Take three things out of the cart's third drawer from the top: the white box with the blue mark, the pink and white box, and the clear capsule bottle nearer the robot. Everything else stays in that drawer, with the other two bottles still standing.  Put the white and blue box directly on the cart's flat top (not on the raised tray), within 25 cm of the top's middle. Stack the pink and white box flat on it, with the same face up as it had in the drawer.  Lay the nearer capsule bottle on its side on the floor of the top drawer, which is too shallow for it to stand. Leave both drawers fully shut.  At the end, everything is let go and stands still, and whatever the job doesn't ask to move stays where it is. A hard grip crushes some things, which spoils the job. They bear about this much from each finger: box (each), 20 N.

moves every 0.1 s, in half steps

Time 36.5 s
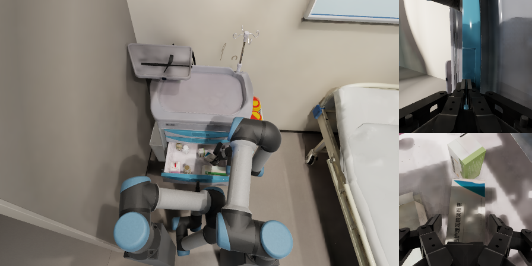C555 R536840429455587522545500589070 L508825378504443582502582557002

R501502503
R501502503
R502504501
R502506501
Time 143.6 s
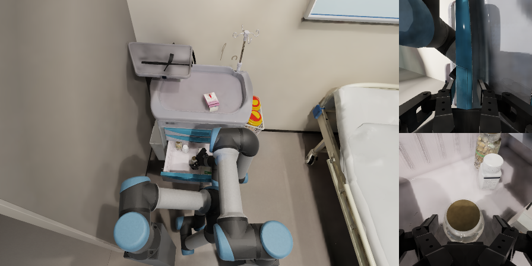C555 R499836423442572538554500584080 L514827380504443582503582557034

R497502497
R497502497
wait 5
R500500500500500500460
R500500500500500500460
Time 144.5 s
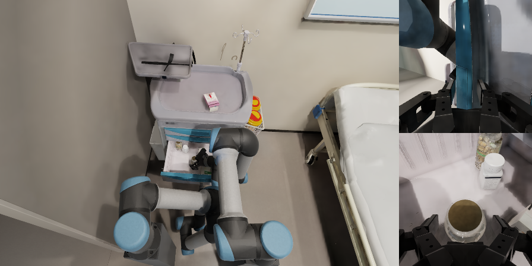C555 R499836423442572537554500584072 L514827380504443582503582557034

R500498500500500500460
R500498500500500500460
R500496500500500500460
R500496500500500500460
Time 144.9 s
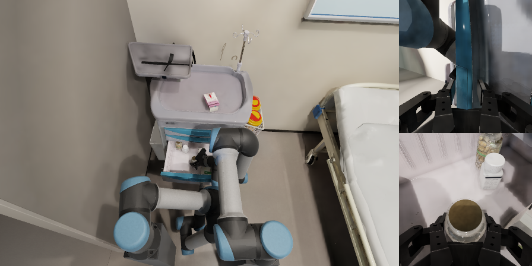C555 R499836422442572537554500584048 L514827380504443582503582557034

R500492500500500500460
R499488502500500500460
R501486504
R501484504
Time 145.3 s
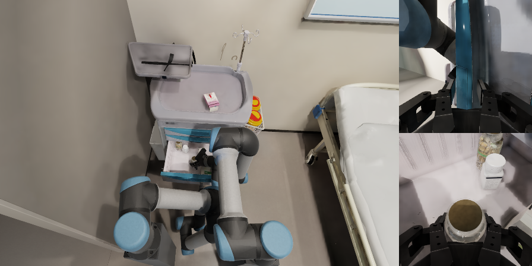C555 R499836422442572537554501584048 L514827380504443582503582557034

R501482504
R500476506
R500474508
R500472506
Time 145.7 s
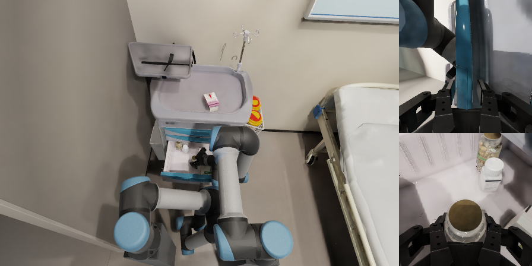C555 R499833422442572537554501584048 L514827380504443582503582557034

R500480506
R500486506
R501492509
R500492506
R500492506
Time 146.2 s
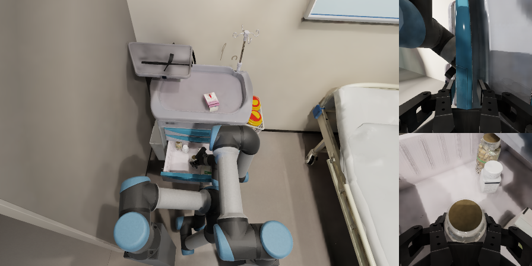C555 R499832422442572537554501584048 L514827380504443582503582557034

R501494504
R501496504
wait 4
R502454501
R500410500
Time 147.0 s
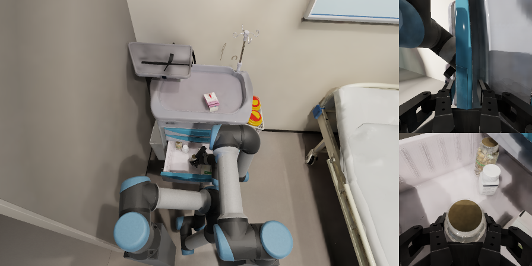C555 R499827422442572537554501584048 L514827380504443582503582557034

R502374501
R504376501
R513394500
R518412502
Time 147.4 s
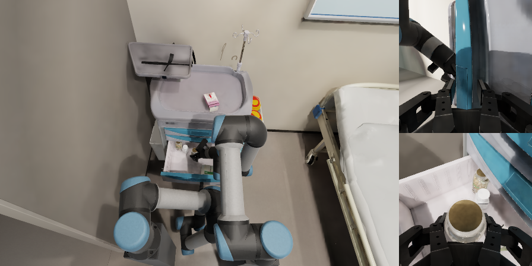C555 R500806423442572537554500584048 L514827380504443582503582557034

R531426501
R539428502
R558420502
R572414504
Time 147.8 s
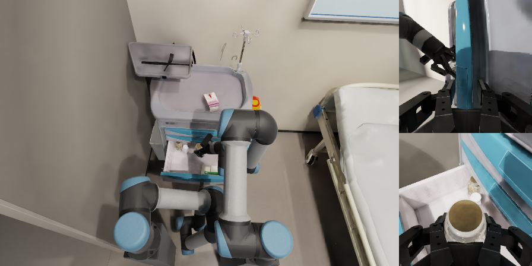C555 R508792423442572537554500584048 L514827380504443582503582557034

R582408505
R584408506
R582408505
R582406505
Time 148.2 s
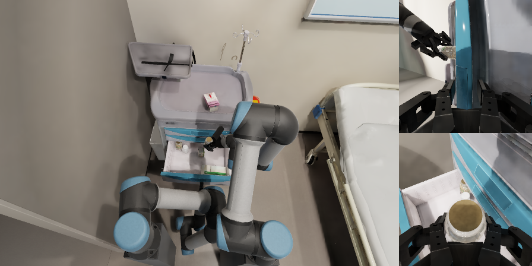C555 R523775424442572537554500584048 L514827380504443582503582557034

R568422505
R556438503
R529470501
R513488500
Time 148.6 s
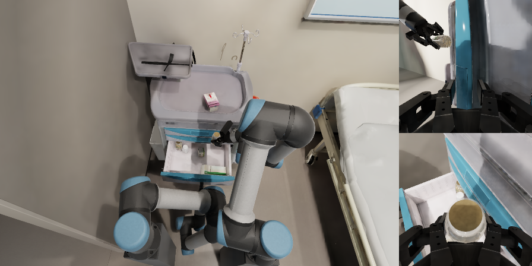C555 R532765425442572538554500584048 L514827380504443582503582557034

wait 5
L499500502
L501500504
L501498504
L501498504
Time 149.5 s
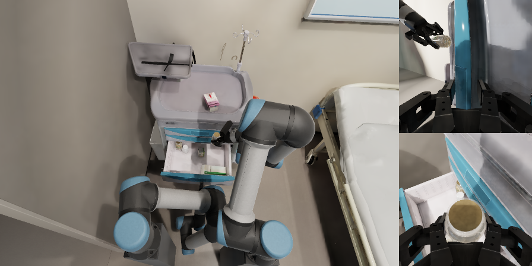C555 R532765425442572537554500584048 L514827380504443582503582557034

L501498504
L500498506
L502498507
L501498504
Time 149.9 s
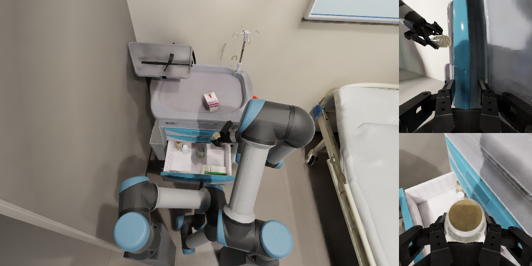C555 R532765425442572537554501584048 L514827381504443582503582557034

L501498504
L501498504
L503496505
L503496505
